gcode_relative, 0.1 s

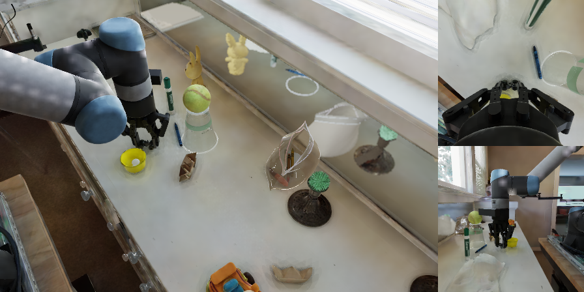R 425 99 32, 0 0 -100, 79 -62 -1, 35. Camera 235 -464 629, 40 55 -74, 81 -59 0

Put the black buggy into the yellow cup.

G91 G1 X0.0 Y0.0 Z5.5 A0.0 B0.0 C0.0 S0.0
